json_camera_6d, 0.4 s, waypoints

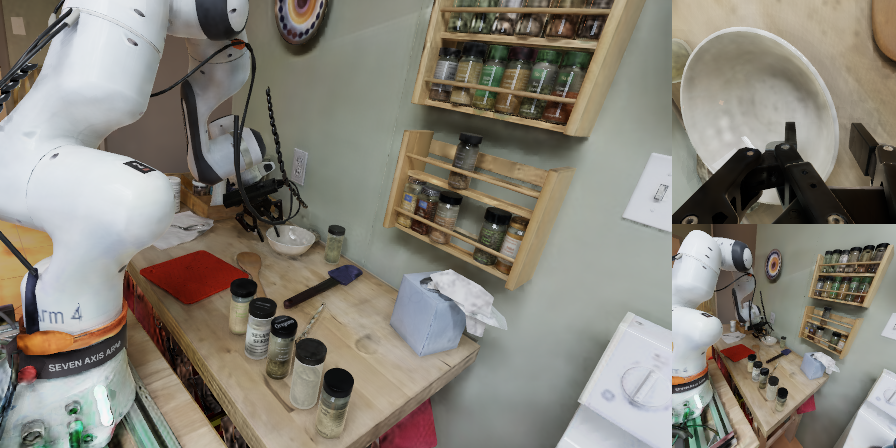R -192 33 1107, 29 87 40, -95 31 2, 44. Camera 510, 17 -92 -36
{"arm": {"position": [-0.192, 0.033, 1.107], "rotation": [0.109, 0.389, -0.915, -0.951, 0.309, 0.018], "gripper": 0.044}}

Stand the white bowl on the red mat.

{"arm": {"position": [-0.192, 0.033, 1.106], "rotation": [0.109, 0.387, -0.916, -0.951, 0.309, 0.017], "gripper": 0.041}}
